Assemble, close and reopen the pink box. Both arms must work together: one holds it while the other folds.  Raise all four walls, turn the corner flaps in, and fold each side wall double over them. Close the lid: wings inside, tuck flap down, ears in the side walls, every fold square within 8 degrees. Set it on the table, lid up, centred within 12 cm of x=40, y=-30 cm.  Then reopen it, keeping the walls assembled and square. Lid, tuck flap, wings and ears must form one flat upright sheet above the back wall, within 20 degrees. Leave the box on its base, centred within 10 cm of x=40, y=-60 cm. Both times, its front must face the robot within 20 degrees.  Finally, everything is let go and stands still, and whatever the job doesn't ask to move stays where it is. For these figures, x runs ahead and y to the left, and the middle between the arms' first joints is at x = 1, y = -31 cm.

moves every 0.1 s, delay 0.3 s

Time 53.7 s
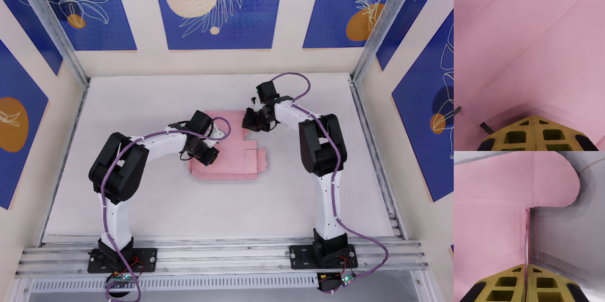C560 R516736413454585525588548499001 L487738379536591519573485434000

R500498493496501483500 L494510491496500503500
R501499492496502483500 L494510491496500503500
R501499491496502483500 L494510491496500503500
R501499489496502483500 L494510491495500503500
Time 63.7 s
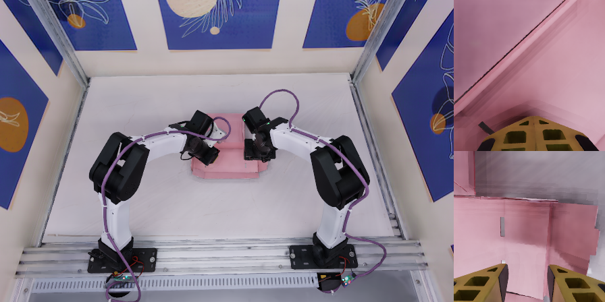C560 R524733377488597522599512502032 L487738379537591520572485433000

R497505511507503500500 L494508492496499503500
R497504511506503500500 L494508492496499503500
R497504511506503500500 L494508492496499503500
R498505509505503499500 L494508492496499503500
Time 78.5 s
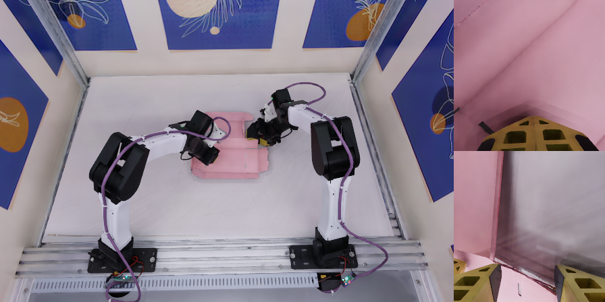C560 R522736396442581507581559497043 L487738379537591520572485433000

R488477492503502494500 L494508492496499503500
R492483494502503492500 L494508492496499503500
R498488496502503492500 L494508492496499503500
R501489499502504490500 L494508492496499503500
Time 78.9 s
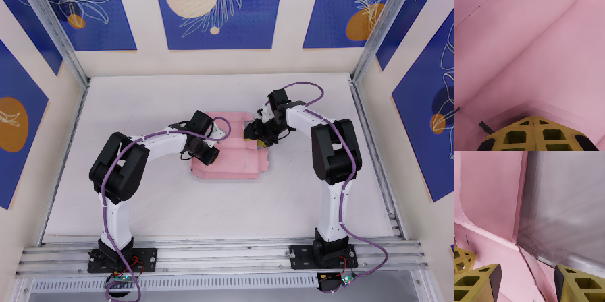C560 R519732393441581507581559498043 L487738379537591520572485433000

R502489501502504488500 L494508492496499503500
R500488501502504486500 L494508492496499503500
R498487502502504485500 L494508492496499503500
R500489503502504486500 L494508492496499503500
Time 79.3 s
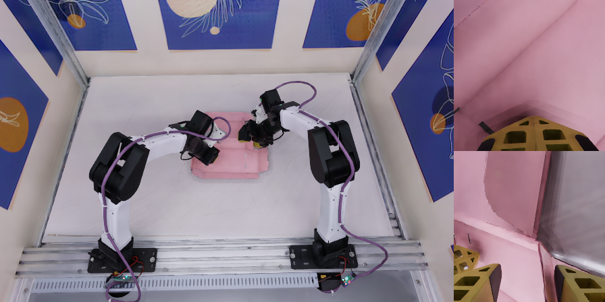C560 R515732391446584507584555499043 L487738379537591520572485433000

R504492503501504489500 L494508492496499503500
R509496503500504491500 L494508492496499503500
R510497503500504493500 L493508492496499503500
R509497503500504494500 L493508492496499503500
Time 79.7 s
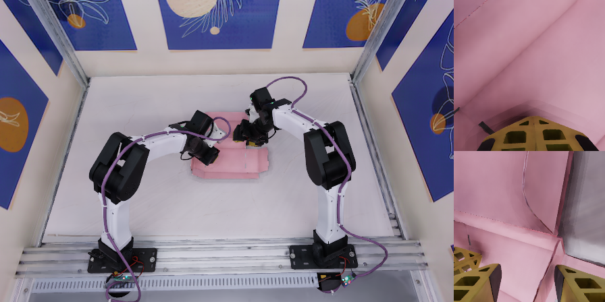C560 R512729390453588509588547501043 L487738379537591520572485433000

R507496504500504495500 L493508492496499503500
R507496504500504495500 L494508492496499503500
R505496503500503496500 L494508492496499503500
R504499502500502497500 L493508492496499503500
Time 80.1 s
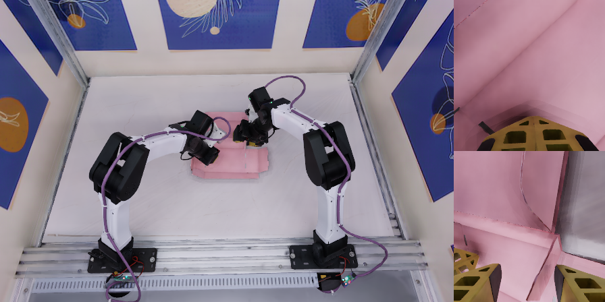C560 R512729390456590509590544500043 L487738379537591520572485433000

R503500500 L493508492496499503500
L494508492496499503500
L494508492496499503500
L494508492496499503500
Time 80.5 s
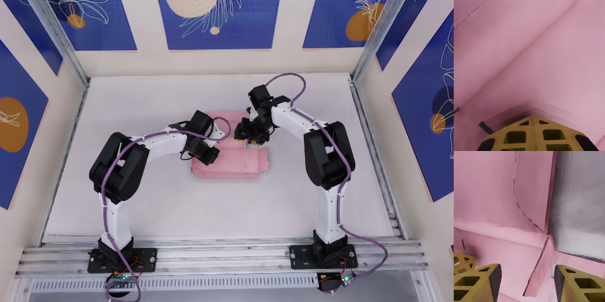C560 R514728391460591510591540498043 L487738379537591520572485433000

L494508492496499503500
L493508492496499503500
L494508492496499503500
R499500510503500495500 L494508492496499503500
R500501520506501489500 L493508492496499503500
R501503527508502483500 L493508492496499503500
R505508527507503480500 L494508492496499503500
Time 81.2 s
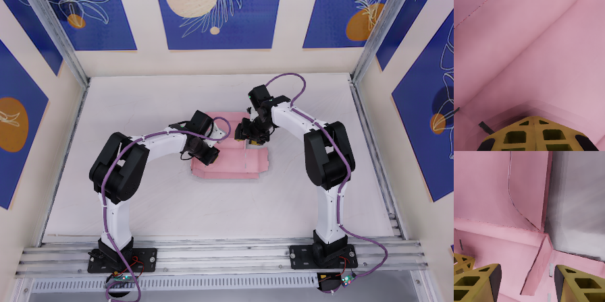C560 R514728391461592510592539497043 L487738379537591520572485433000

R508510516504503483500 L493508492496499503500
R512513514502503482495 L494508492496499503500
R512513512502503481495 L494508492496499503500
R509513513502502483500 L493508492496499503500
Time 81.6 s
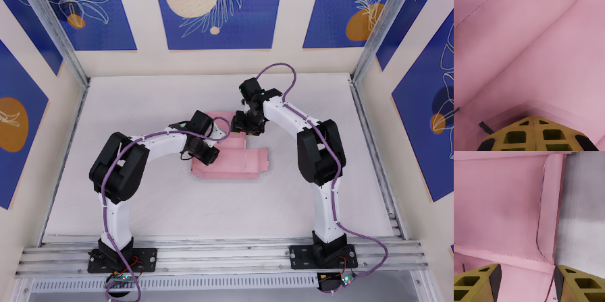C560 R512726400472594519596529500043 L487738379537591520572485433000

R509513510502501484495 L494508492496499503500
R510512507501501485495 L494508492496499503500
R510511508501501486500 L494508492496499503500
R509510507501501487500 L494508492496499503500
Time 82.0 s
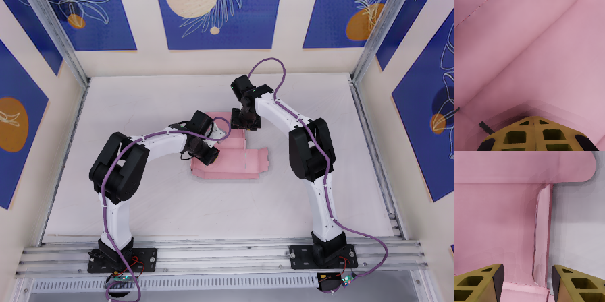C560 R512728405486596524599515500038 L487738379537591520572485433000

R508510506500501487500 L493508492496499503500
R508510503500501489500 L493508492496499503500
R508509500499500492500 L494508492496499503500
R508509497498500494500 L494508492496499503500
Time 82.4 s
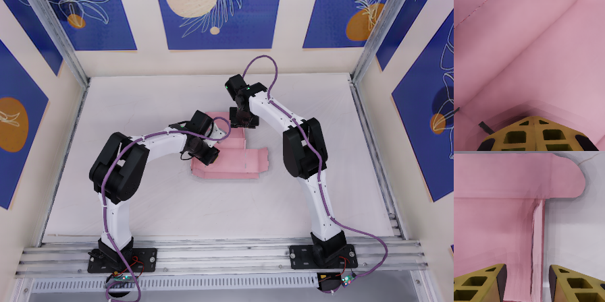C560 R513729409496596526600504499035 L487738379537591520572485433000

R508509498499500495495 L493508492496499503500
R507509499499500496495 L494508492496499503500
R507509499499500496494 L494508492496499503500
R506510499499500497494 L494508492496499503500
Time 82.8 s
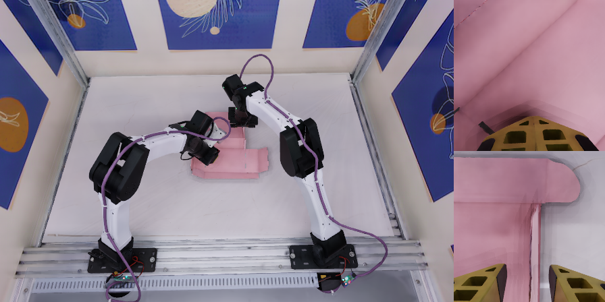C560 R513730409501596527600500499034 L487738379537591520572485433000

R506510498498500497494 L494508492496499503500
R506510498498500497494 L493508492496499503500
R506510498498500497494 L494508492496499503500
R506509498498500498494 L494508492496499503500
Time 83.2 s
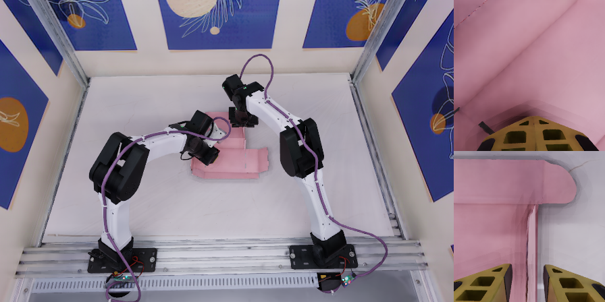C560 R514730410502596527600499499025 L487738379537591520572485433000

R505507498499500499494 L493508492496499503500
R504505498499500499494 L494508492496499503500
R502503499500500499494 L494508492496499503500
R500498501501500500495 L494508492496499503500
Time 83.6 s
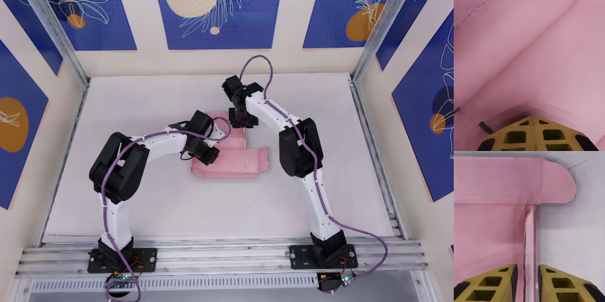C560 R514731409503596527600497499017 L487738379537591520572485433000

L493508492496499503500
L494508492496499503500
L494508492496499503500
L494508492496499503500
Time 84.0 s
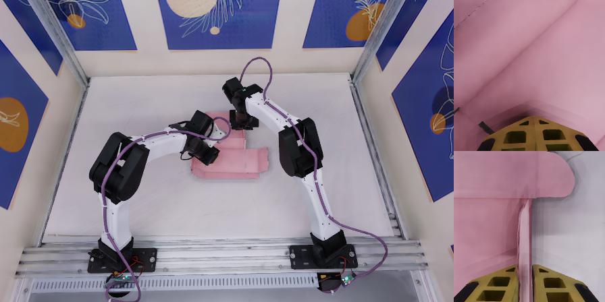C560 R515733408505597525600496499008 L487738379537591520572485433000

L493508492496499503500
R500498501 L494508492496499503500
R500498501 L494508492496499503500
R500498501 L494508492496499503500
R499497502 L494508492496499503500
R499496502 L494508492496499503500
R499496502 L494508492496499503500
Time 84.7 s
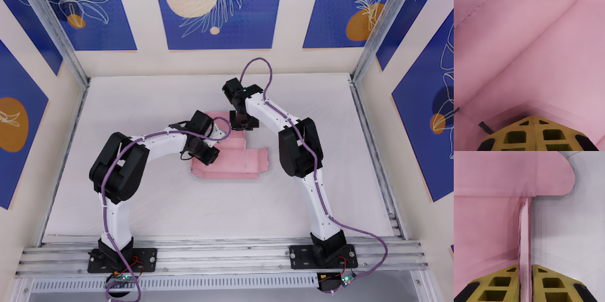C560 R516733408505597525600495499007 L487738379537591520572485433000

R499496502501500501495 L494508492496499503500
R499496502501500501495 L494508492496499503500
R498496502 L494508492496499503500
R498496502 L493508492496499503500
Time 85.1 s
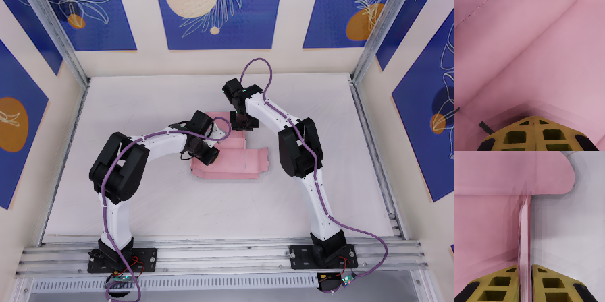C560 R516733408505597524600495499005 L487738379537591520572485433000

R499496502 L493508492496499503500
R499496502 L494508492496499503500
R499494500502500501500 L493508492496499503500
R499492498503500502500 L494508492496499503500
R499490495504500502500 L494508492496499503500
R499488493504500502500 L493508492496499503500
R500487491504500502500 L493508492496499503500
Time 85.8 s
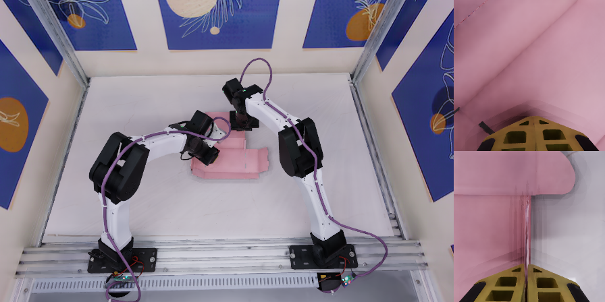C560 R516733408505597525600495499001 L487738379537591520572485433000

R501487490504501501500 L494508492496499503500
R501488490504501501500 L493508492496499503500
R501489490504501501500 L494508492496499503500
R501492492503500500500 L494508492496499503500
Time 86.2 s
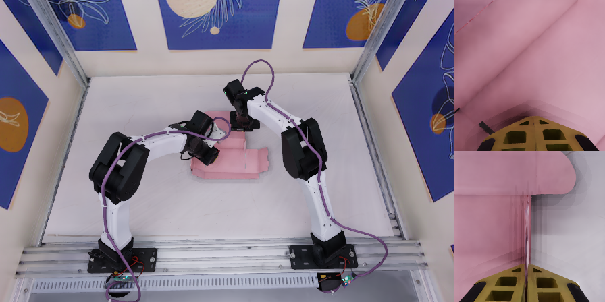C560 R516732407503596528600498499001 L487738379537591520572485433000

R501492492503500500500 L493508492496499503500
R501493491504500500500 L493508492496499503500
R501493492503500500500 L494508492496499503500
R501494493 L493508492496499503500
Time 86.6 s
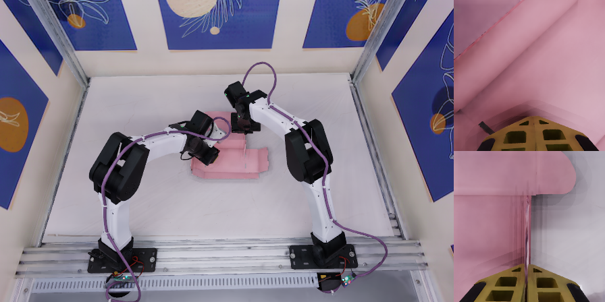C560 R516730404501595531600499498001 L487738379537591520572485433000

R501495496 L493508492496499503500
R501495497 L494508492496499503500
R501495497 L494508492496499503500
R501495497 L493508492496499503500
